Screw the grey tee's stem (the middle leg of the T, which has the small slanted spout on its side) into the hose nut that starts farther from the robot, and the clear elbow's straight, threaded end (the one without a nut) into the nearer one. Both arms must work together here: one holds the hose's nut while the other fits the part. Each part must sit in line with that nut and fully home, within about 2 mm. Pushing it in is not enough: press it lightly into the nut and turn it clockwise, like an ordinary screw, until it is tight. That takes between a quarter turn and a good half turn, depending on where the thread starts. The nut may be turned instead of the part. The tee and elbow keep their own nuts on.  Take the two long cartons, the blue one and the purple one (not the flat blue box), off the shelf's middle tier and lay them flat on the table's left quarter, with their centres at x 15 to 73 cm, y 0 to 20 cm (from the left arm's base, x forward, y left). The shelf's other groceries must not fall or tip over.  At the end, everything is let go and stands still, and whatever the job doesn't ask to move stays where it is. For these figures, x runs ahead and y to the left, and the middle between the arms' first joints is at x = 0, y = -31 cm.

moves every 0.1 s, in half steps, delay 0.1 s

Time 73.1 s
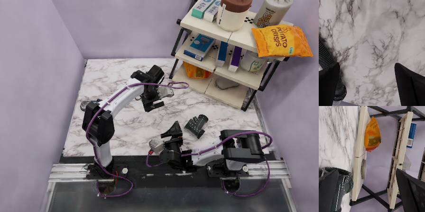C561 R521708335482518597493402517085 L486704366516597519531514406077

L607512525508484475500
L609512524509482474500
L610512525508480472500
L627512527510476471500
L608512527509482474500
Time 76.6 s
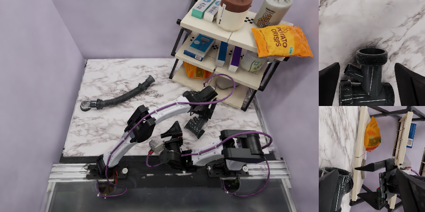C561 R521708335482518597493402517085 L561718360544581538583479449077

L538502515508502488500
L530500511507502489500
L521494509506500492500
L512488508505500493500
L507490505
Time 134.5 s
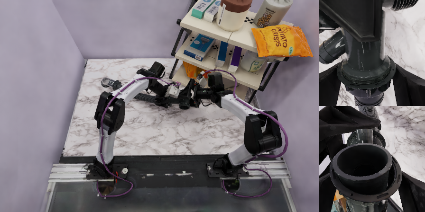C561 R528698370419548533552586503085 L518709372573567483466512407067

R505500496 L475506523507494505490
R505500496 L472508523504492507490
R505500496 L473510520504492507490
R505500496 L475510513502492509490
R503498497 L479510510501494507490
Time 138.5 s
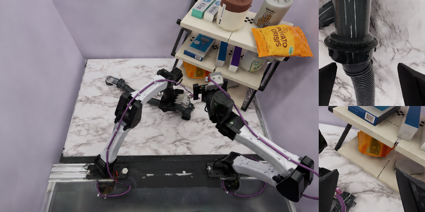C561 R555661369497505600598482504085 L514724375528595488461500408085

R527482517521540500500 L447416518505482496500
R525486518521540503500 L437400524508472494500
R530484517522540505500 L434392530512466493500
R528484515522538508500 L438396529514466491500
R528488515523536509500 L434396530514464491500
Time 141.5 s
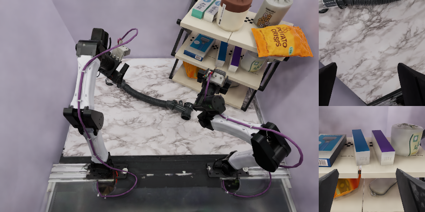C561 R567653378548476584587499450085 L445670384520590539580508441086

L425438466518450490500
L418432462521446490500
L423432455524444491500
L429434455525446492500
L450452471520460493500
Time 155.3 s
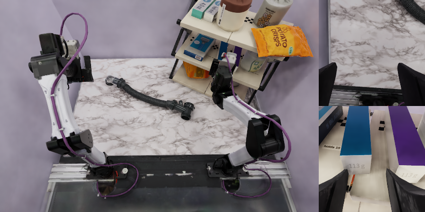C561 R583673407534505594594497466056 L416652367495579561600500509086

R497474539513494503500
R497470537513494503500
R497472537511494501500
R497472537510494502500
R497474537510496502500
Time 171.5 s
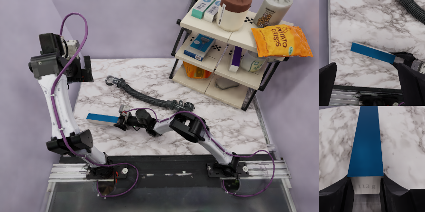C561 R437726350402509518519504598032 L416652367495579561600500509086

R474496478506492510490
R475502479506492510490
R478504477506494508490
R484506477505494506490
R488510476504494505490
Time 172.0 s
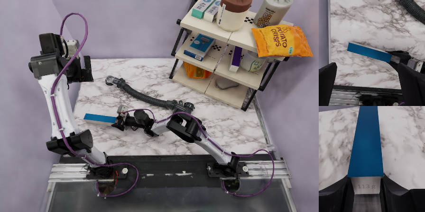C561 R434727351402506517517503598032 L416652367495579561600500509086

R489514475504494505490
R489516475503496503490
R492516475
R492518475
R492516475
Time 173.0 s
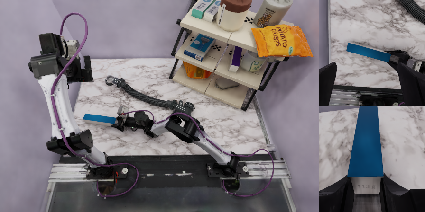C561 R433729351401503517517502599032 L416652367495579561600500509086

R495514478
R498512486
R502510496500498497539
R504508502500500497539
R505508503500500497536
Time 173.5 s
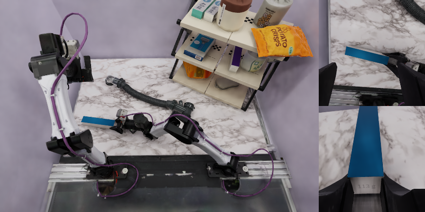C561 R432730347401503515515501599050 L416652367495579561600500509086

R504500505
R502490506
R502490506
R502490506
R502490506
R502490506
R502490506
R502490506
R502488506
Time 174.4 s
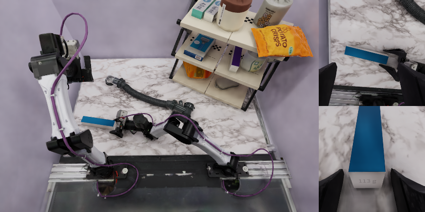C561 R432732347401506514515501599070 L416652367495579561600500509086

R501488504
R500488503
R500488503
R498488504
R498488501
R497488500
R497490500
R497490503
R498490504
R498490501
R498490501
R497490500
R498492501
R498492501
R498492501
R498492501
R498492501
R498492501
R498494501
hold
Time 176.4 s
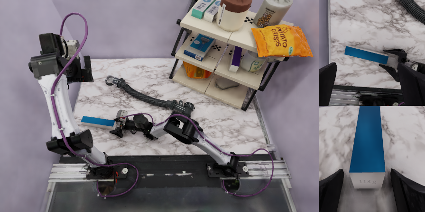C561 R432731347401505515515501599070 L416652367495579561600500509086

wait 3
R507496499
R514490498
R537478495
R558468491
R583454493500506500500
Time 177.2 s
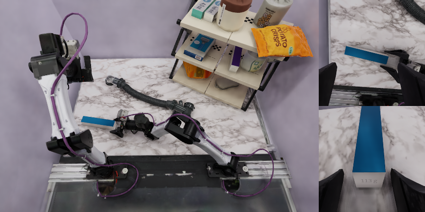C561 R435729346401505514515501599070 L416652367495579561600500509086

R598440499500512503500
R612430503500522503500
R619424508501532504500
R625422515501542504500
R629424523500548503500
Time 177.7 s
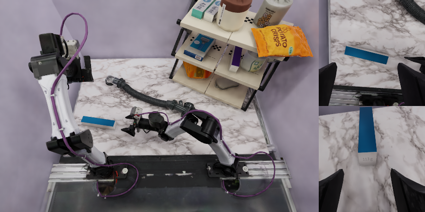C561 R455714344403504522522501597070 L416652367495579561600500509086

R632430530498552501500
R635436536497554500500
R637448539493556495500
R640462539489556491500
R641476538487556485500
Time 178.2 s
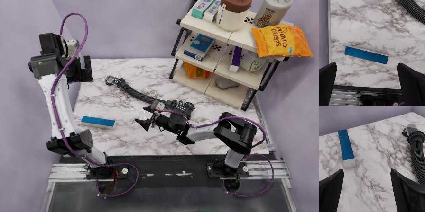C561 R479690346412493547547499588070 L416652367495579561600500509086

R641486538486556483500
R641496538482556481500
R643508539479554478500
R629528538478550477500
R612544537477544475500
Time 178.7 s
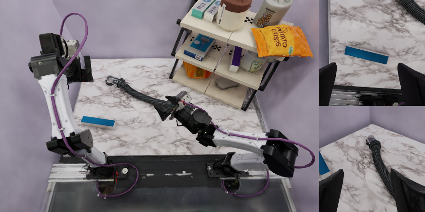C561 R505668351431487571571503570070 L416652367495579561600500509086

R595560532475540474500
R567572527475530474500
R567560527478530477500
R571546529480530480500
R581532531482534481500
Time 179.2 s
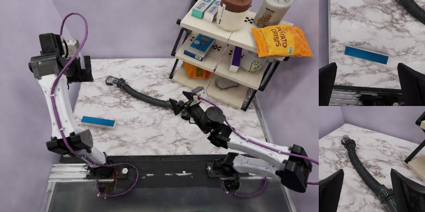C561 R522665355446492584584503554070 L416652367495579561600500509086

R567526527484528484500
R567518527484528487500
R570516530484528487500
R581512534485532489500
R559516526487526490500
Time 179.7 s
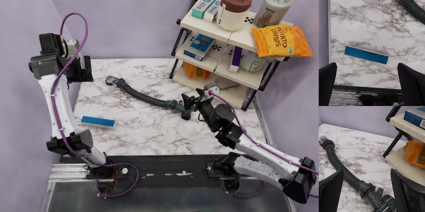C561 R537661359461495592592502540070 L416652367495579561600500509086

R559520526487526490494
R563526531484526490494
R568526534484528490500
R579524538485530492500
R575528536486528493500
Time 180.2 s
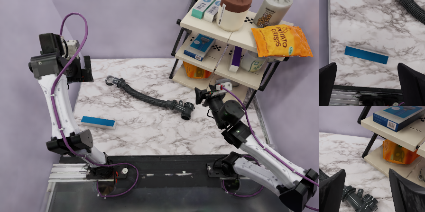C561 R551659363477495597597502523064 L416652367495579561600500509086

R562532534485524494500
R564534535485524494500
R562532537486524496500
R552530534486520496500
R561530538487522497500
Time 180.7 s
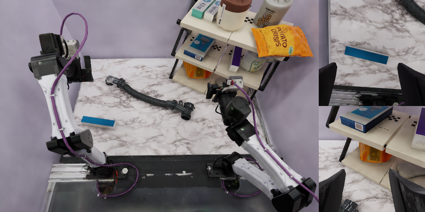C561 R567659368496496600600501504064 L416652367495579561600500509086

R562528542487520497500
R553528539487518497500
R559524545489520499500
R555520547490520501500
R542518543493514501500
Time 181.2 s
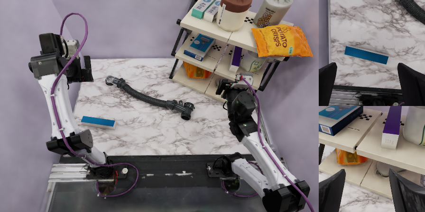C561 R581660373512499599599500488064 L416652367495579561600500509086

R538520549494514502500
R529520554496512501500
R525524568494512502500
R522526573494512502500
R514520557497508503500
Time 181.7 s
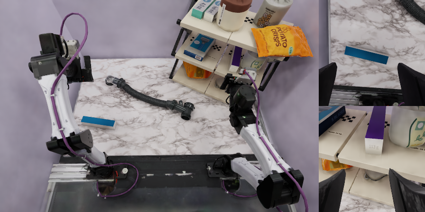C561 R589663380522501598598499478064 L416652367495579561600500509086

R511516551500506503500
R511514548500508503500
R514516551500508503500
R509520542497506503500
R510520536497506503500
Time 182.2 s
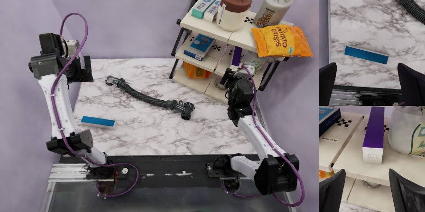C561 R591664387525500597597499475064 L416652367495579561600500509086

R508518535497506503500
R508520538497506503500
R510524536494508502500
R510524531494508502500
R510522531494508502500
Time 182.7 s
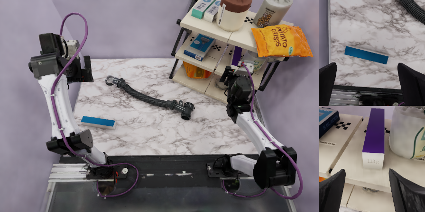C561 R591664391526500597597500474064 L416652367495579561600500509086

R513522531494508502500
R512524529494508502500
R511526522494508502500
R508526519494506502500
R507524518494506502500
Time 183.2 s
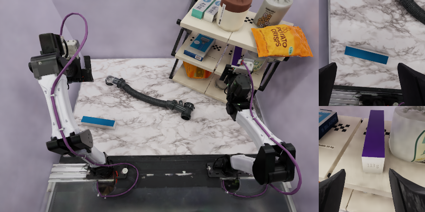C561 R592664393527499596596500473064 L416652367495579561600500509086

R507526518494506502500
R507526518493506501500
R506524513493506501500
R505514509
R504502502
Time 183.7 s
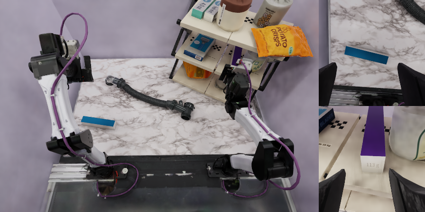C561 R592667395529502596596500471064 L416652367495579561600500509086

hold
hold
hold
hold
R501504504500498500494
R505506509500500500494
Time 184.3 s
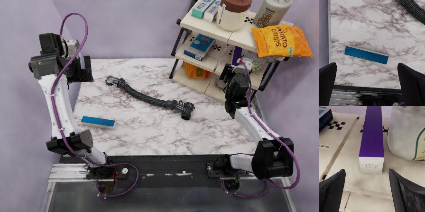C561 R593667395530502595595500470064 L416652367495579561600500509086

R511512519
R515512527
R511508532
R507502533
R501496536504494502500
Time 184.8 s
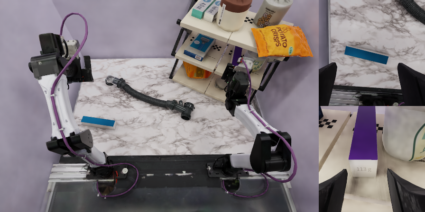C561 R597670398533504594594499467059 L416652367495579561600500509086

R500496534506494500500
R496496527503494500500
R495498522503492500500
R494496521503492500500
R497496521504492499500
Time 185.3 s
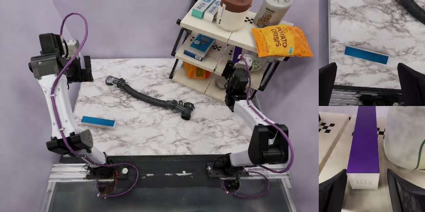C561 R598671403534504594594500466059 L416652367495579561600500509086

R495500519503494500500
R494500518503494500500
R495498519503494500500
R494496515504494499500
R493496511503494500500
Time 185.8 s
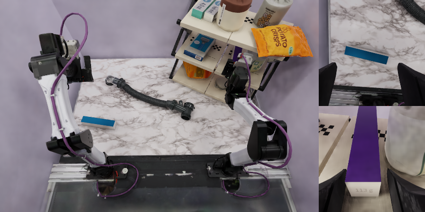C561 R599672406534504594594500466059 L416652367495579561600500509086

R492496506503492500500
R491494505503492500500
R491496505503494500500
R491494505503494500500
R493496504
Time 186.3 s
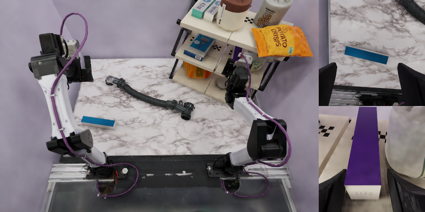C561 R599672407533503594594500467059 L416652367495579561600500509086

R493498504
R496500501500498500460
R498500501500498500460
R500502500500500500460
R500502500500500500467
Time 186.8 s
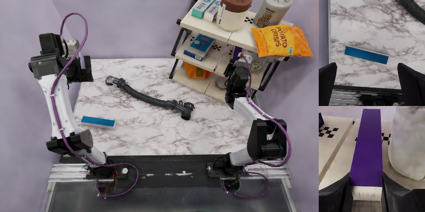C561 R598671407531502595595500469034 L416652367495579561600500509086

R500502500500500500468
R500502500500500500468
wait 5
R502500499
R500500497
R499496496
R499494496
R497490490
R494488484
R488486473
R483484462
R475484445
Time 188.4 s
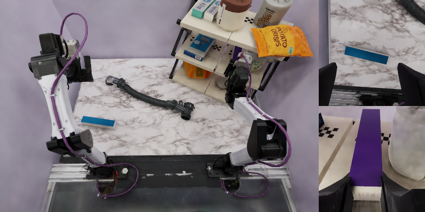C561 R598671407531502595595500469033 L416652367495579561600500509086

R463484437
R454484429
R451482426502502499490
R447484422
R447486419
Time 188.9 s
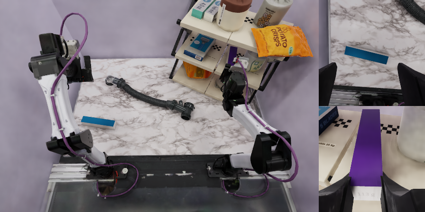C561 R589669397527503596596500473033 L416652367495579561600500509086

R467492436500506500490
R469496435499506498490
R470500434499506498490
R471502438499506498490
R463498434499500498490
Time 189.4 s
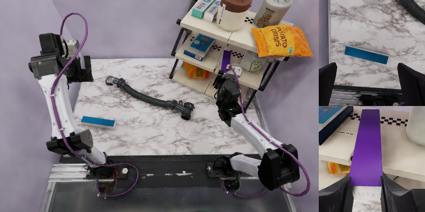C561 R578667386524501597597501476033 L416652367495579561600500509086

R468498430499500498490
R474502435
R466504432497496497490
R465506430497494497490
R474512441495496497490
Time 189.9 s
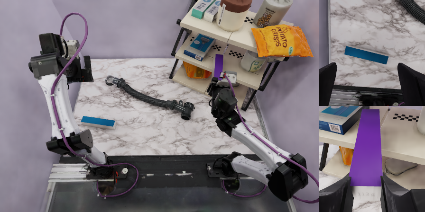C561 R568664376517500599599502483033 L416652367495579561600500509086

R467510442495488497490
R464510444496482495490
R448516442495472494490
R438516442495464494490
R431520449495462494490
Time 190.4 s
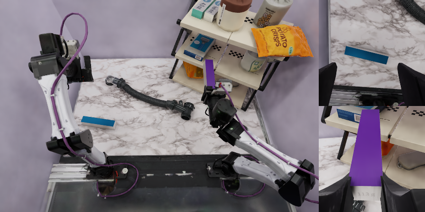C561 R558664366503499600600503497033 L416652367495579561600500509086

R422524451495458494490
R434526462495466494490
R431526461496466493490
R428522461498468494490
R424522462499468496490
